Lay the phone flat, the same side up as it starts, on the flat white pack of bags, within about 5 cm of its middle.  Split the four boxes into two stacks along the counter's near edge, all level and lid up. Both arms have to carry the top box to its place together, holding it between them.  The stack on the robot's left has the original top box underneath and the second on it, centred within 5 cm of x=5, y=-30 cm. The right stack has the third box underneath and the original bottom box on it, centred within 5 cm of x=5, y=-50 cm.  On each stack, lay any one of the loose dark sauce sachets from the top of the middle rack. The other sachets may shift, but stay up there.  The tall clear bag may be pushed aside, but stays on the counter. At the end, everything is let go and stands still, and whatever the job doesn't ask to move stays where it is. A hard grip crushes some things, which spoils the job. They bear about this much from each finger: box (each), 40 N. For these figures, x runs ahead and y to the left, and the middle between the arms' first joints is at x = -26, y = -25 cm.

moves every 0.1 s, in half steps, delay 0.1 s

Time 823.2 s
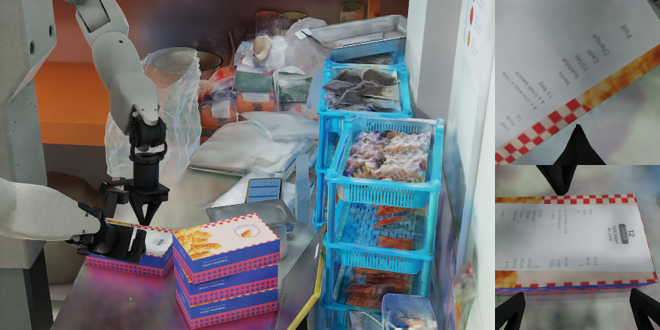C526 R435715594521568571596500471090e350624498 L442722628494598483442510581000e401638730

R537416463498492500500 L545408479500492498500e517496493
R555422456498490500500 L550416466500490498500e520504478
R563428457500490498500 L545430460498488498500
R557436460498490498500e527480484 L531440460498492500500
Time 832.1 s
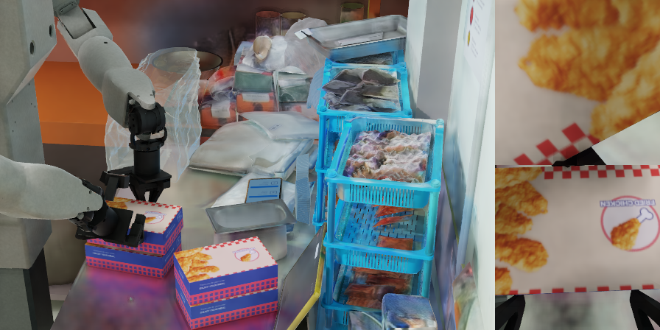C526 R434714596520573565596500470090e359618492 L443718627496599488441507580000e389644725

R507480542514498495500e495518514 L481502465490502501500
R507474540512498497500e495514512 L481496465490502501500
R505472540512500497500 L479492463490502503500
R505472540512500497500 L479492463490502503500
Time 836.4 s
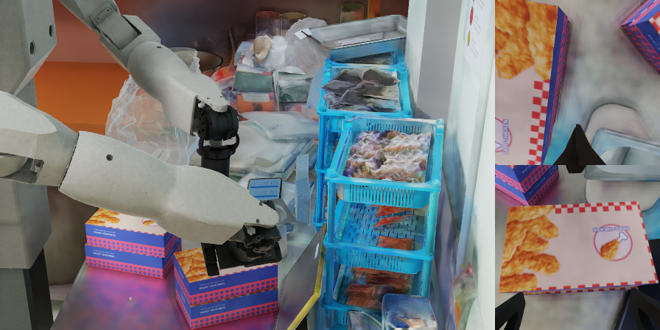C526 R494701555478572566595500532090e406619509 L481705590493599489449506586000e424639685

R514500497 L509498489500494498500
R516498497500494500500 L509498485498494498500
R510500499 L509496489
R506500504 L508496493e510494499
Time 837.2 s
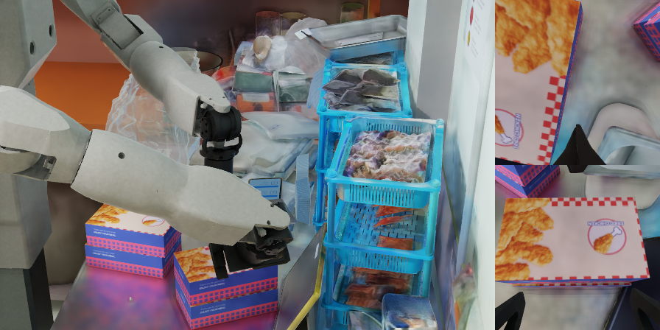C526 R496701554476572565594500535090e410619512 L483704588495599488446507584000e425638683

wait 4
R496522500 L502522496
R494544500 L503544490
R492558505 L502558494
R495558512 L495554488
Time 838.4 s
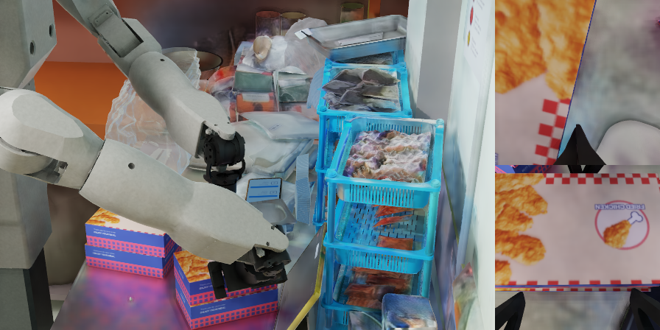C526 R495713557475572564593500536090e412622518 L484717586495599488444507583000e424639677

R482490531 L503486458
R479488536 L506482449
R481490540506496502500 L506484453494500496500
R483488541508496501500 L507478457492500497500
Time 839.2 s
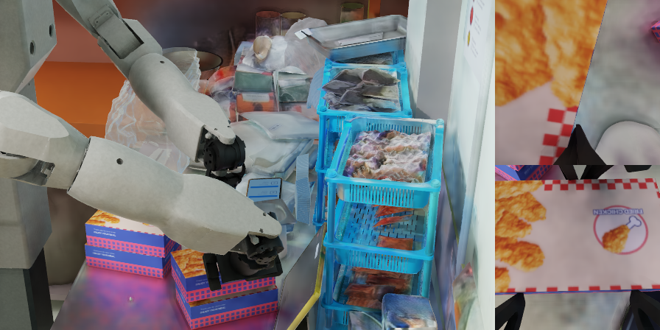C526 R493708555477576561594501534090e408621513 L483715584492600495445500584000e425638673

R493484543510498501500 L513466461488500495500
R491494545510498501500 L511476463488500495500
R491496545510496501500 L511476463488500495500
R491496545510496501500 L511476463488500495500
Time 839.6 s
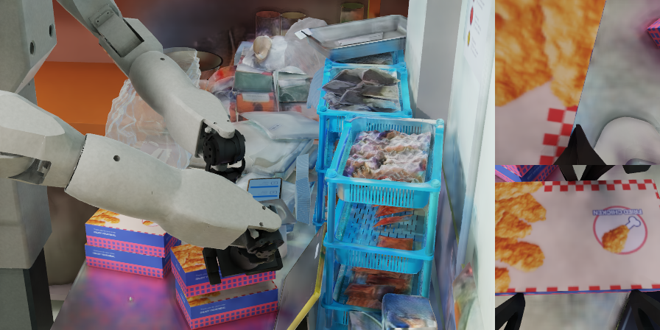C526 R493706555477575562594501534090e406620510 L484713584492600495445500584000e425638674

R491496545510496501500 L511476461488500495500
R491494545510496501500 L511476461488500495500
R491494545510496501500 L511478463488500495500
R473494540510502501500 L495478458488506495500
R455496536510506501500 L480478453488510495500
R434498527510512501500 L464478449488516495500
R420502524510516503500 L452478443488520497500
R417500522510516503500 L447478442488522499500
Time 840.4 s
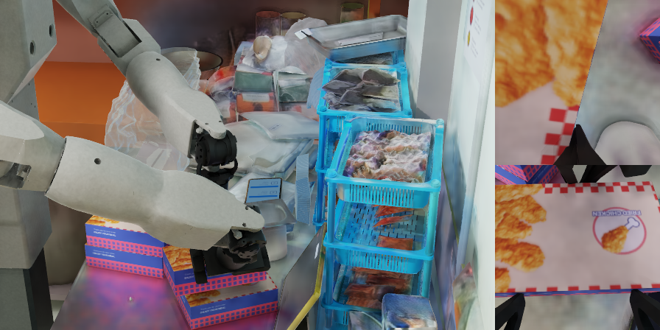C526 R485706554483576563597500526090e397619504 L477713583493600496452500588000e424639675

R419498522510516501500 L447476440486520499500
R422494524510516501500 L447476440486520497500
R422492526510518501500 L445476442486520497500
R420492528512516501500 L443478440486522499500
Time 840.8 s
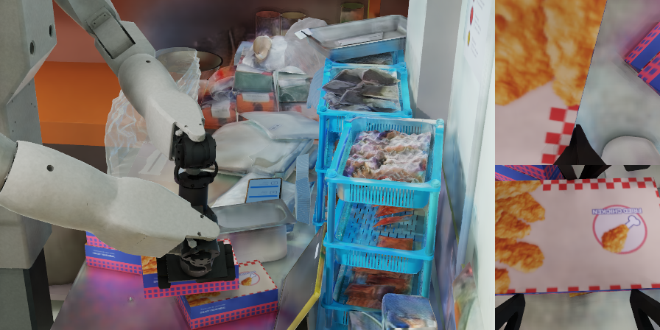C526 R471707550491576564599501513090e383614494 L468713580492600497464500593000e422640676

R422490528512516501500 L441480440486522501500
R424488528512518501500 L439480440486520501500
R424486528512518499500e430476471 L437478441486520501500
R424486526512516499500e432472473 L435478439486522501500
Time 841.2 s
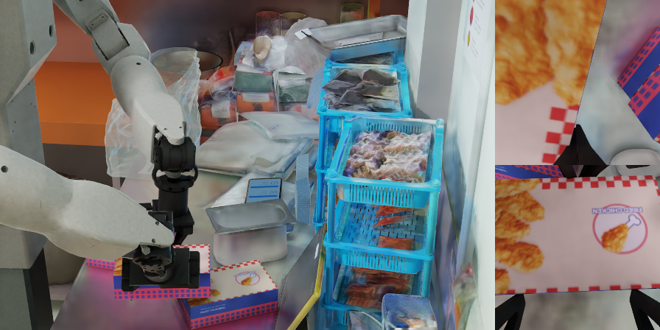C526 R458707547499576565600500501090e370608486 L458713577492600498476500597000e420641676

R422488528512518499500 L433478439486522501500
R422490526512518501500 L431480439486520501500
R421490522512516501500 L429480437486520503500
R428500524510516501500 L431492437486520503500
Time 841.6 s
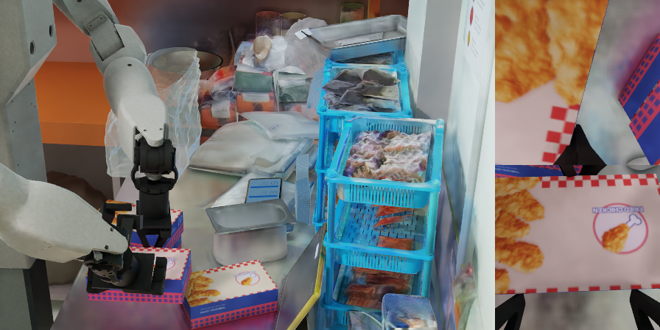C526 R445708544509576565599499487090e359601481 L449713574492600499489500599000e419642676

R434510525510516499500 L435504439486520503500
R446524528510510499500 L445520442486516503500
R462528533512506499500 L454528449486512505500
R481518538514504499500 L466520454488508503500
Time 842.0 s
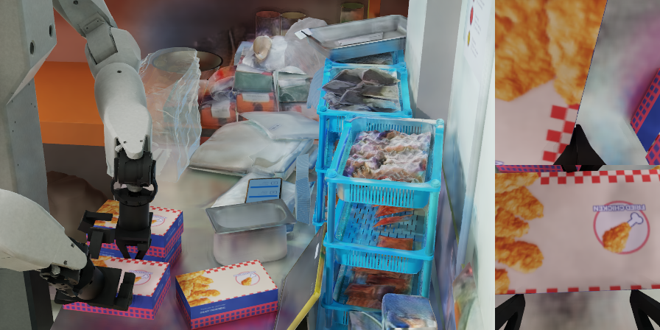C526 R433715541514577563598500478090e353598479 L440719571491600499500501600000e416643674

R491514541514502497500 L475514458488504503500
R497510540512502495500 L481510457488502503500
R499508540512500497500 L479508457488504503500
R497504542512500497500 L477504460488504503500
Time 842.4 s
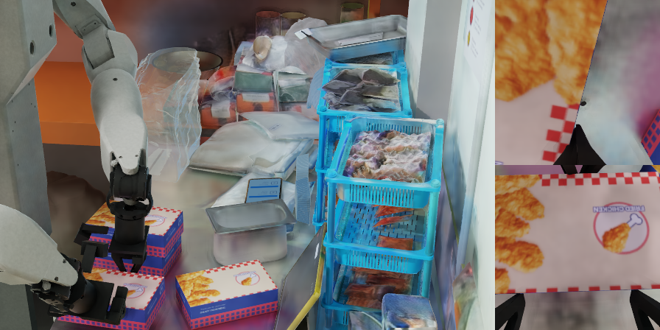C526 R432720541516576563597500476090e352600481 L440725571491600500501500600000e415644672

R499502540512500497500 L479500457486502503500
R501500540510500497500 L479500457488502503500
R503500540510500497500 L481498457488502503500
R503500540512498497500 L483498457488502503500
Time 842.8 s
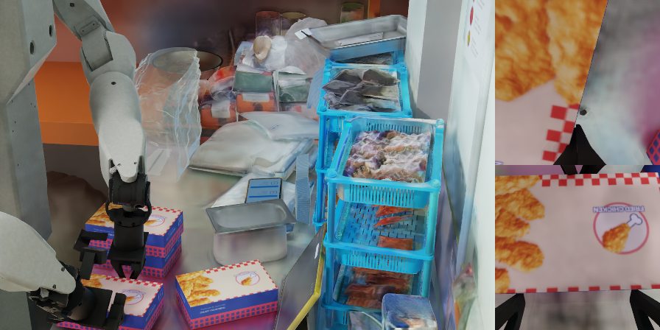C526 R431724541516576563597500475090e352603482 L439728571492600500501500600000e414644671

R505498540512498497500 L481496457488502503500
R505492540510498497500 L479492459488504503500
R507486540510498497500e493514509 L481486457488504503500
R507484540510498497500e493512509 L483484459486502505500
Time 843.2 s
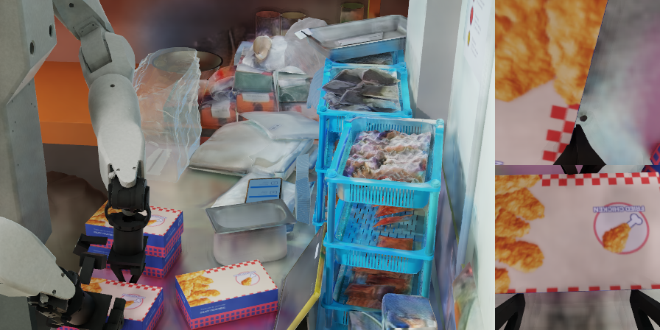C526 R431725541515576563597500476090e352604483 L439730571492600500502500600000e414644670

R505484542512500495500 L483484459488502505500
R503486542512500497500 L481484459488502505500
R503486542512500497500 L481484459488500503500
R505484542512500497500 L481484461488500503500
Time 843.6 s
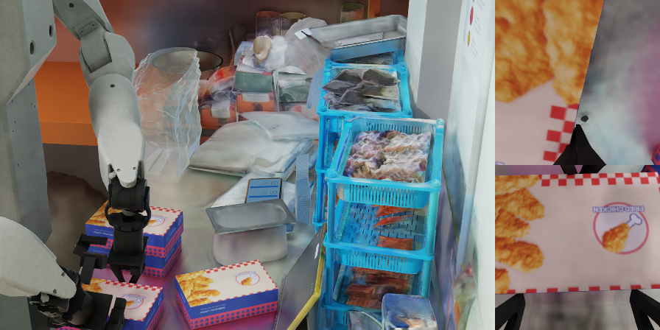C526 R431725541516576563597500476090e351605483 L439730570491600500502500600000e414644670

R505484542512500497500 L481486461488502503500
R504490532512500497500 L488488469488502503500
R502496522512500497500 L492490479488502503500
R501500512510500497500 L499494488488502503500
R500504502508500497500 L504498498490500503500
R497500492 L507494508492500503500
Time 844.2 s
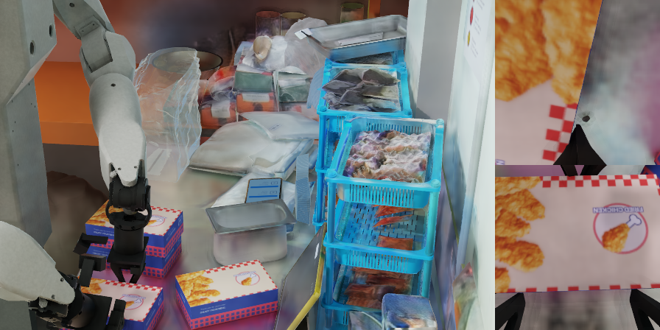C526 R431726541516573566597500476090e351605483 L439730570490599496503505600000e414644672

R495494484 L507490517
R497458484 L507456516
R499426486 L507428516
R525424492498496500500 L531426516500496500500
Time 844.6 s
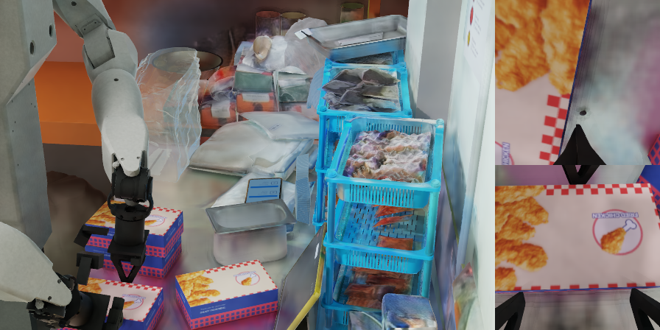C526 R431719540517571568597500476090e352603482 L438722572489599493503507600000e416644677

R550442496498492500500 L554440518500492498500
R571470511500492500500 L564470525502490498500
R580484520500490498500 L560490528502490500500
R582496520500490498500 L556500526502488500500
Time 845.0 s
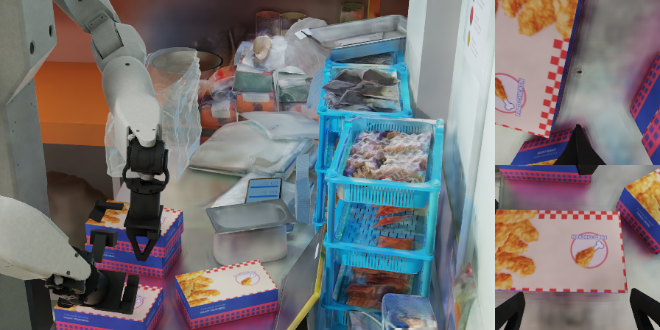C526 R441711540511572568599501483090e356601481 L450713575490599492497508600000e420642680

R580498518500488498500 L554500522502486500500e502498502
R581498514500486498500 L552502520502484500500e498500500
R583498516502486498500e551556542 L548504518500484500500
R585498516502484496500e558556546 L539508517500482502500
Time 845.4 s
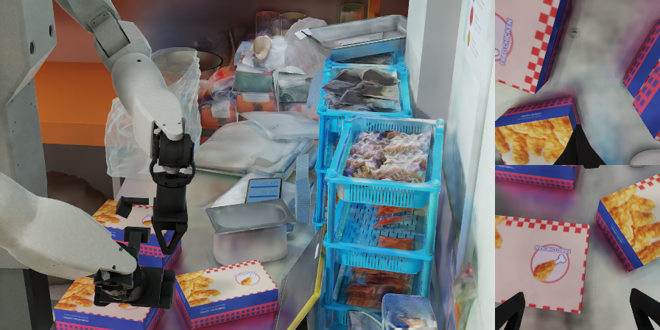C526 R455711542503573569600501494090e366611487 L461713578491599490486508599000e421641681

R584502518502484498500 L539508517502480502500
R580504518502482500500 L544508519502480500500
R585500516502482498500 L541506515500480500500
R587498515502480496500 L539506513500480500500
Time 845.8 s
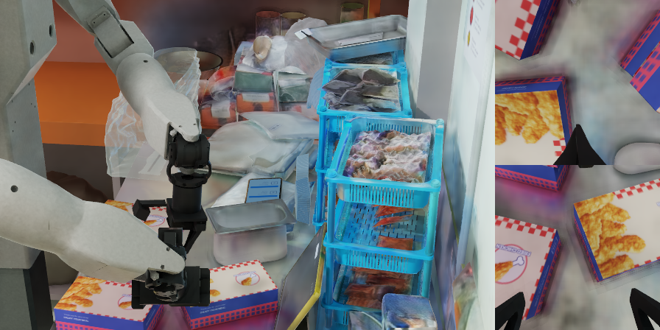C526 R469713544493572569600502508090e379619497 L468715582492599490472507596000e421640680

R587498515502480496500 L541506513500478500500
R586500518502482498500 L541508513500480500500
R578500518500484498500 L537506509500482500500
R555498514500488498500 L522502504500488500500
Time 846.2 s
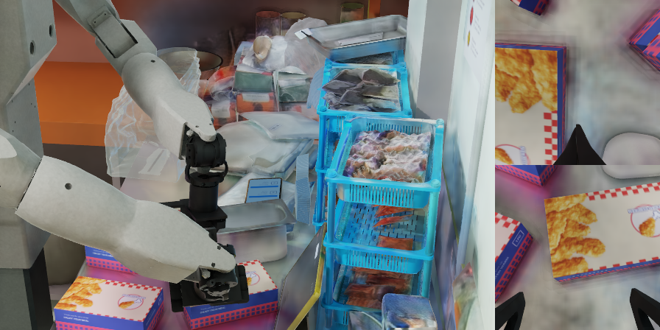C526 R484714546484572567598501522090e395623507 L477717586493599490458507591000e422640680

R545498513502490498500 L518500503500490500500
R539502507502492500500 L518502503500490500500
R532504502500492500500 L518502503500490500500
R531500508500492500500 L516500503500492500500
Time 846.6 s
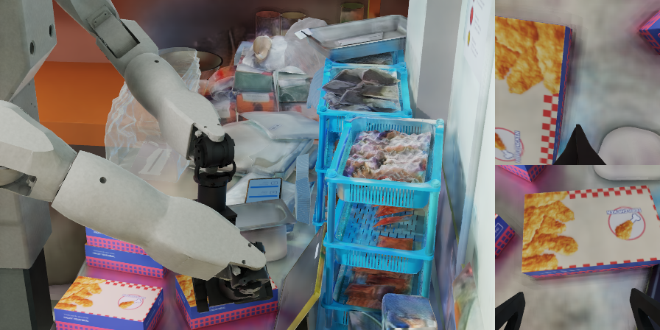C526 R491715546480572566596501529090e406624515 L480717587494599489452507587000e423640679

R525496510 L512498499
R523496508500498498500 L508500499498496500500
R514500505500496498500 L510498497
R512504499 L508500501500496502500
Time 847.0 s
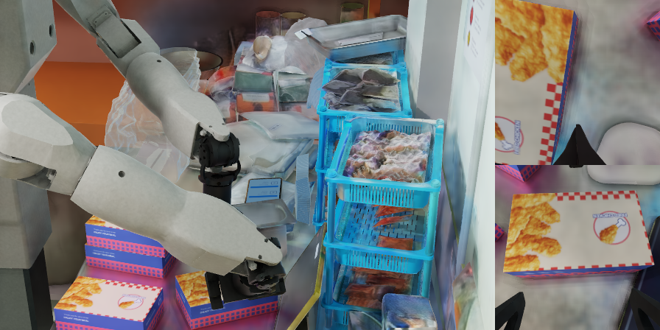C526 R495714548478572566595499532090e412624520 L483717587495599488449507586000e423639679

R516502501500496500500 L508502503500496502500
R518500505 L510500499500496500500
R515498509 L506498500
R506498506 L502498496
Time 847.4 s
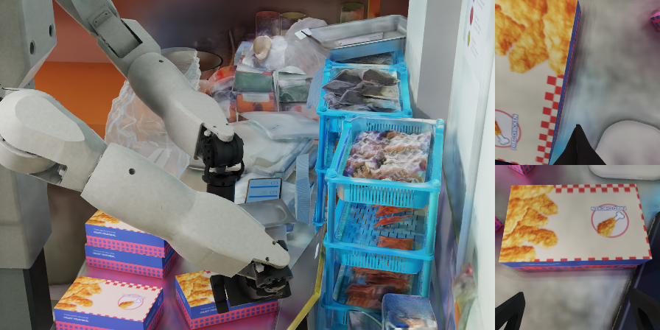C526 R498714549477572565594499534090e415624523 L484718588494599489447507585000e423639678

hold
hold
hold
hold
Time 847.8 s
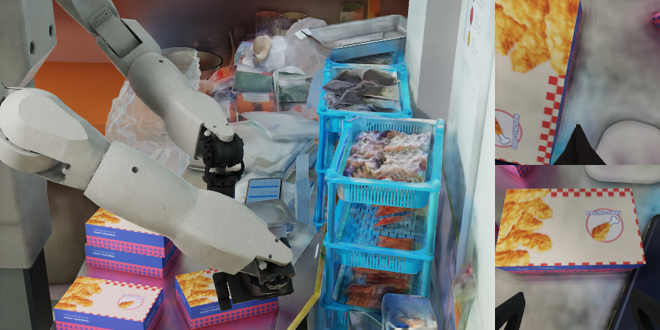C526 R498714549477572565594499534090e415624523 L484718587494599489447507585000e423639678

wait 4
R490504501500498500500 L504498494
R478506500 L505498488
R478528500 L503514488
R486548499 L501532492
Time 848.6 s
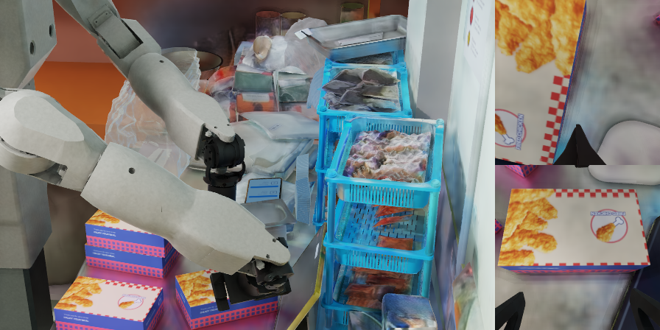C526 R496715548477572565594499535090e415624524 L485718585495599488447507584000e424639676

R494554504 L498542498
R502546522 L498542500
R512526525 L497526484
R511516519 L498510470
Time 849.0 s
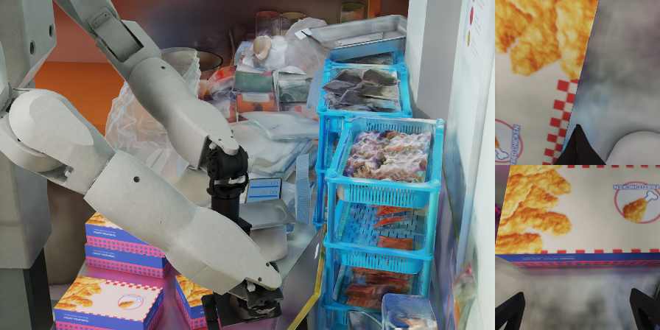C526 R493726548475572565594501535090e418626530 L486725585495599488445507583000e424638672

R507510514 L495504466
R500508506 L498502468
R501502508 L499512482
R501500510 L499520490
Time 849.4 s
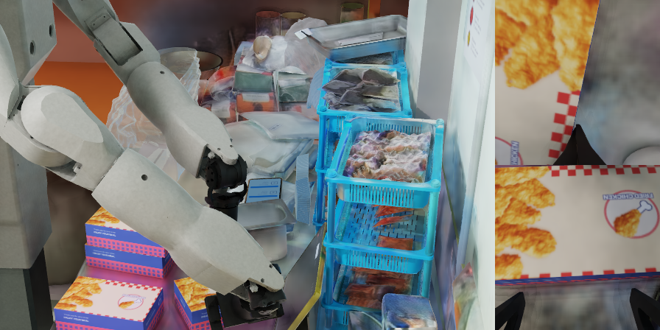C526 R494727550476572565594500535090e419626533 L485727580494599488446506584000e424638666

R496496520 L501514484
R488494527 L502504472
R482490533 L501490458
R479488540 L502482446
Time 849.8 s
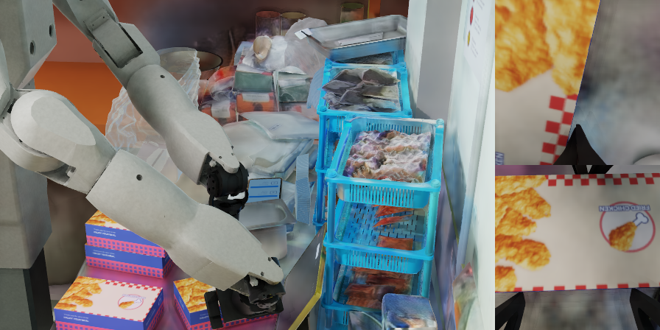C526 R493726550477574563594501533090e416627529 L486730580494599492446503584000e424637663

R487484543506496500500 L502476450494500498500
R491484543508496499500 L503472454490500497500
R495470544508496501500 L503456456488500495500
R497456546510496499500 L505440460488500495500
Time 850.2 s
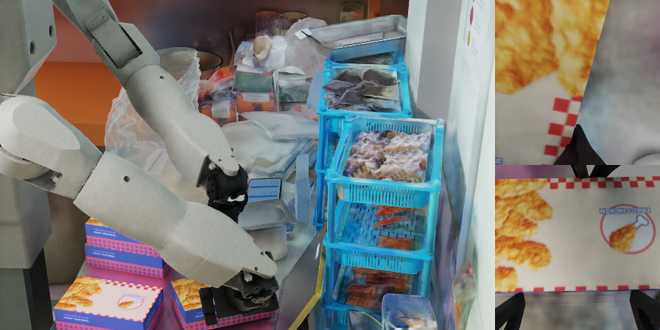C526 R491723550477575562594502533090e411626522 L484728579492600496446500584000e424636661

R499440546510496499500 L507422457486502495500
R499430544510498499500 L509412457486502497500
R499428544510498499500 L509412457486500495500e522490522
R499430544510498497500 L511414457486500495500e521488518
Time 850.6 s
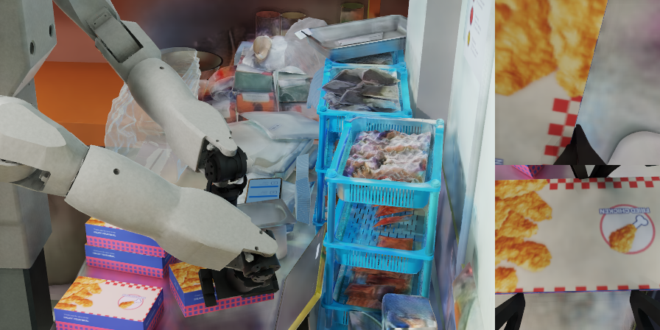C526 R492711549476575561594502533090e407624515 L484717579492600495445500584000e426636666

R497458546510498499500 L509440459488502495500
R495482546512498499500 L509464461488502495500
R494498549510496501500 L505478462488502495500
R494498549510496501500 L503480462488502495500
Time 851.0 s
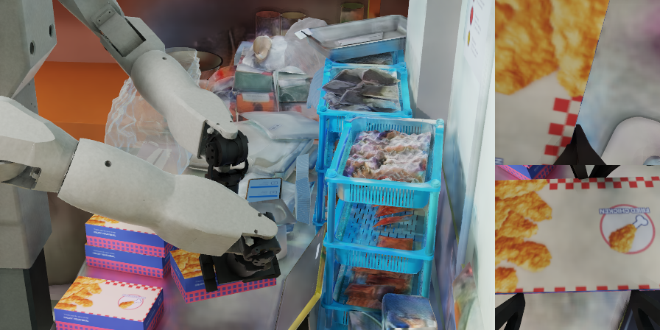C526 R492706549477576561594502533090e405622511 L485712579493600495446500584000e428635668

R494496549510496499500 L503480462488500497500
R496496550510496499500 L505480462488500497500
R496496550510496499500 L505480462488500495500
R496496548510496501500 L505480462488502495500
R496496548510496501500 L505480462488502495500
R475494546510502499500 L489480459488506497500
R457494543510508499500 L473480456488512497500
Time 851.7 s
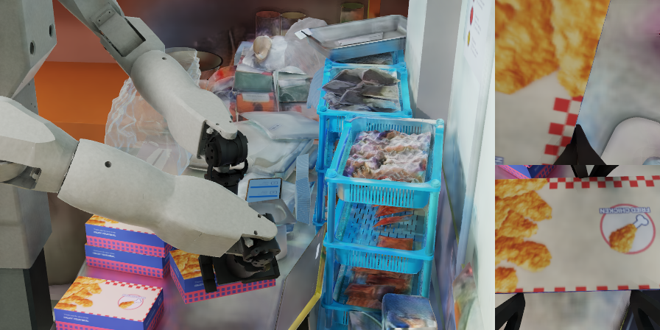C526 R491706549478576561595502532090e402622509 L485711579493600495446500584000e427636669

R433496537512512501500 L454480451488518497500
R420500534512514501500 L442482446486522497500
R418498534510516501500 L438480447486522497500
R419494536510518501500 L438480447486522499500
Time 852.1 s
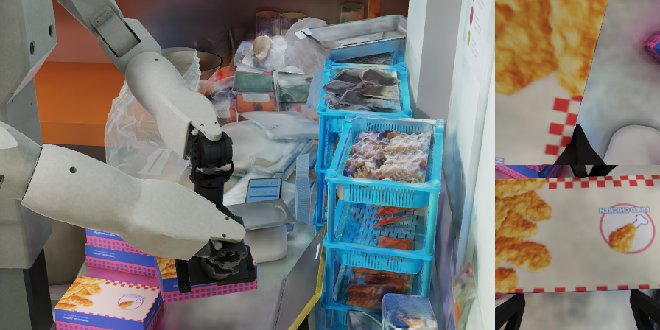C526 R479707547485576563598502521090e389620500 L475712577493600496457500590000e425637671

R421492538512518499500 L438480447486522499500
R422490536514518499500 L436480447486522499500
R420490536514518499500 L432482447486522501500
R421488538512518499500 L430482447486522501500
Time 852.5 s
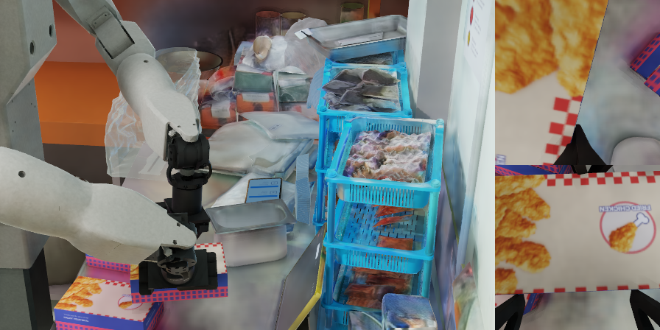C526 R464708545495576564600501507090e374614491 L465711576492600498470500595000e423639673

R423486538512518499500 L428482447486522501500
R424484536512516499500 L426482445486522501500
R422484536512516499500e432468475 L426482445486522503500
R422482536514518499500e436466477 L426484447486522503500
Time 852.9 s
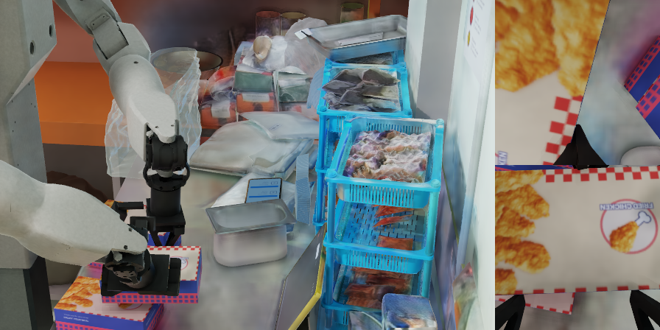C526 R450708543504577564600500494090e361606484 L455710573492600498483500598000e421640674

R423484538514520499500 L426484451486522503500
R427484538514518499500 L428484451486520505500
R445482538512510499500 L438486453486516505500
R463484539512506497500 L451490456486512505500
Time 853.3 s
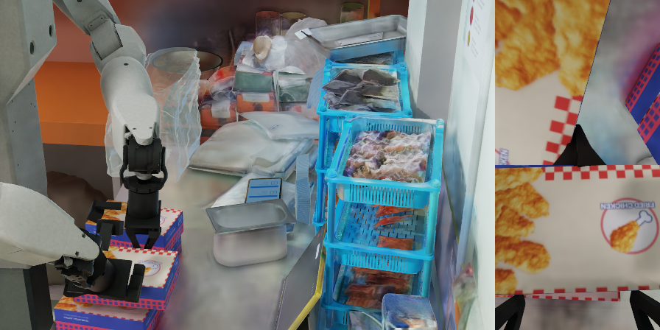C526 R436709542511576563598501481090e352599480 L445711571492600499495500600000e420641674

R475486540512506497500 L457494457488510503500
R481488540514504497500 L461494459488510503500
R483488537512502497500 L463494459486508503500
R487486539512502497500 L465494459486506503500
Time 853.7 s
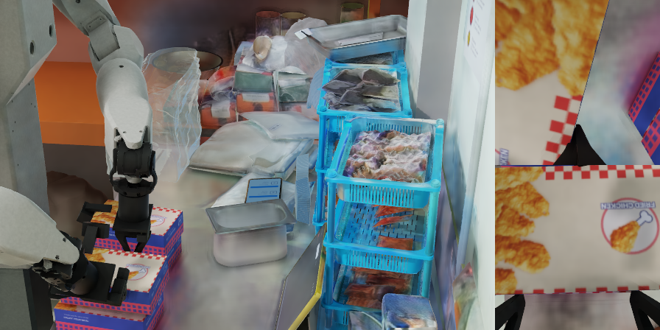C526 R432711542515576563597501477090e349596478 L442712570492600499500501600000e419642674

R493488541512502497500 L471496460488504503500
R499492542514500497500 L475498464488504505500
R501494542512500495500 L477502464488504505500e503498488
R503496542512500495500 L477502464488504503500
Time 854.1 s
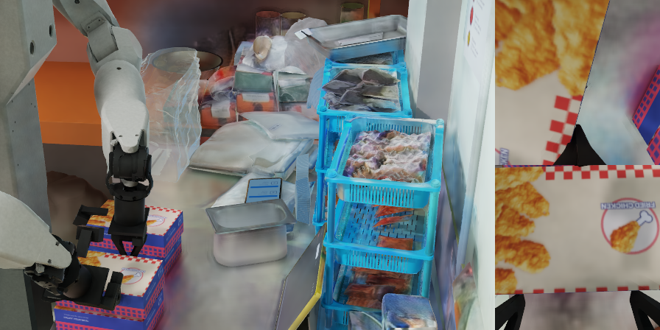C526 R430712541515576563597501475090e348595478 L440714570491600499501501600000e418642674

R503490542512498497500 L477496464488504503500
R505488540512498497500 L477490462486502505500
R507488540512500495500 L477486460486502505500
R507488540510500495500 L477486460486502505500
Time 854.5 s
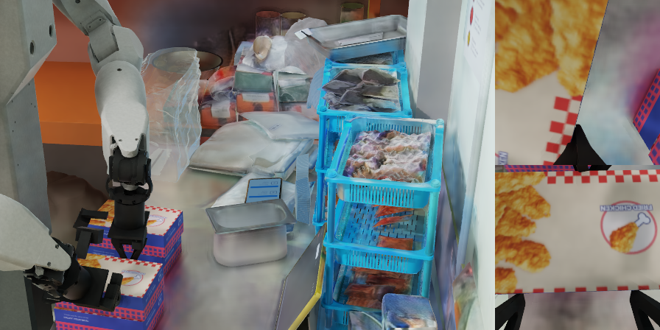C526 R430713542516576564597500476090e348596479 L440715570492600500502500600000e419642674

R505488540510500497500 L477486460486502505500
R505488540510500497500 L477486460486502505500
R505488538510500497500 L477488460486502505500
R505488540510500497500 L477488460488502505500
R505488540510500497500 L475486460488502505500
R505488538510500497500 L477484460486502503500
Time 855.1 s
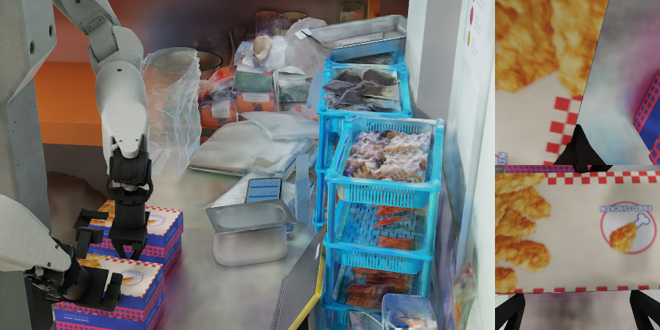C526 R430713542516576564597500476090e348596479 L441716570491600500502500600000e419642674

R505488538510500497500 L477484460486502503500
R505488538510500497500 L477484460486502503500
R505488538510500497500 L477484460486502505500
R505488538510500497500 L477484460486502505500
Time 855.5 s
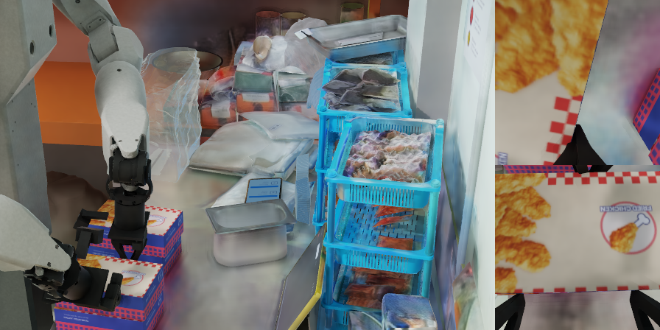C526 R430713542516576564597500476090e348596479 L441716570492600500502500600000e419642674

R504494528510500497500 L479488467486502505500
R501498518510500497500 L486492477486502505500
R501504508510500497500 L491494487486502505500
R498508498506500498500 L496498498488502505500
R495504490 L498494506492502503500
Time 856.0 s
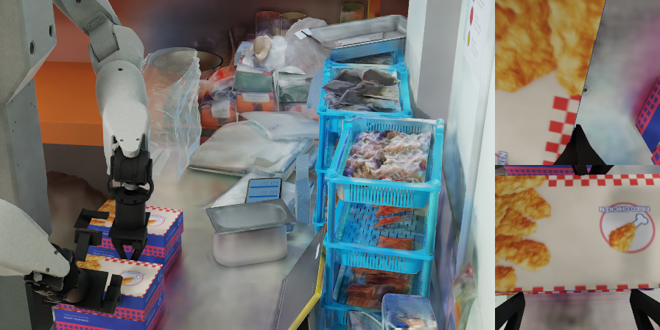C526 R430713541516573567597500476090e348596479 L440716570490599495502505600000e419642676

R495496482 L503490518
R495466484 L503458518
R495440486 L505430516
R500420476 L515408517500498500500
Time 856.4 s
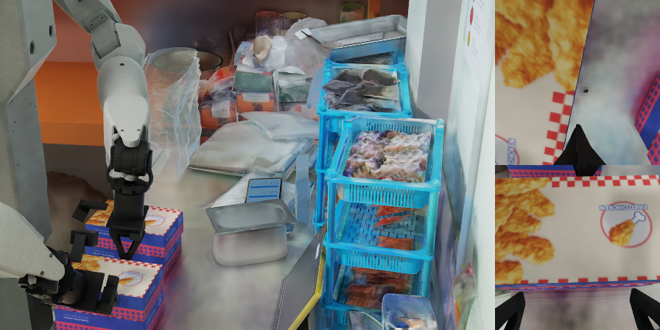C526 R429708540516571568597501476090e348591477 L439708572489599493503507600000e421641680

R505418462 L521400516500496498500
R504442450 L528420530502492498500
R504466448 L533440540502488498500
R501486466 L525466536502490500500
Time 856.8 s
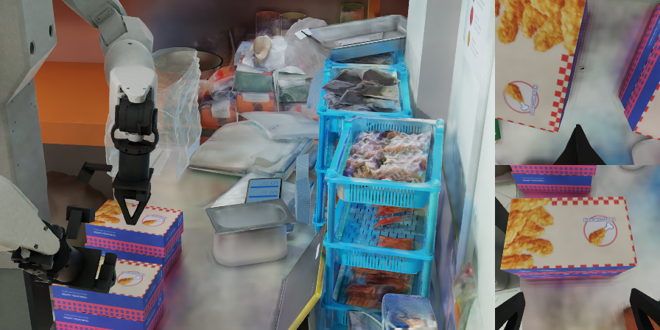C526 R432694531518572567597499476090e350578472 L445690575490599492498508600000e425638685

R499488464 L529478544502488500500e533474544
R504484452 L534476548502484500500e540468549
R507480437 L550470556502482498500
R513480433 L561466558502478496500
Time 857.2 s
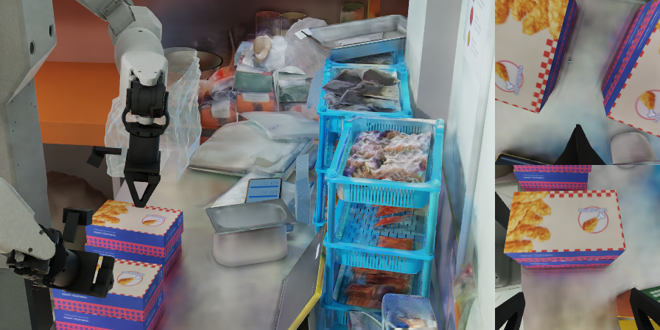C526 R432692523517572568597500476090e350573470 L451685583490599491487508599000e430634692

R512478441 L547474559504480498500
R510482445 L538478557504482500500e528466552
R509484457 L538478557502482502500e532460554
R509486463 L553470560502480498500
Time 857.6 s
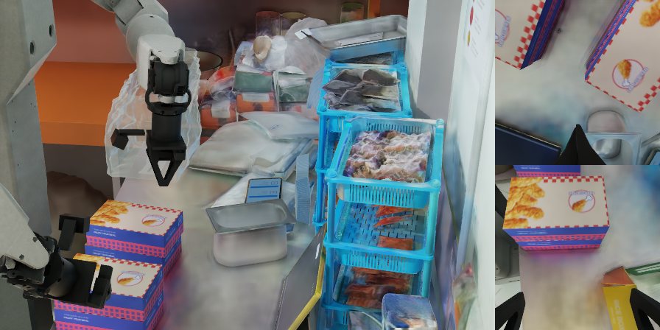C526 R433689512516572567597501476090e351569469 L457680593490599492474505596000e433630701

R507492481 L561466558502478494500
R504496494 L546474555502482498500
L538478555502482500500e522462547
L538478557504480502500e524456550
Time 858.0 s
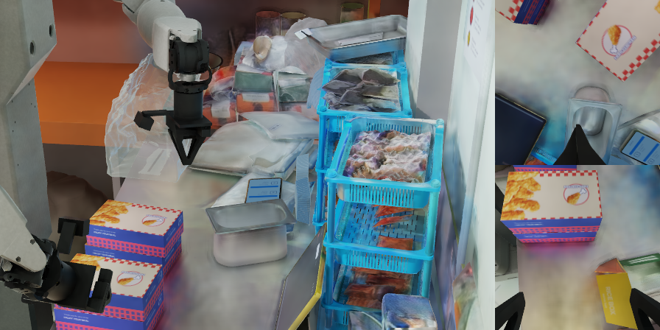C526 R433688509517572567597500476090e352567469 L469674602494599490460506591000e437624710

L551470560504480498500
L558462556502480496500
L544470557502482498500
L538476557502482500500e513460545
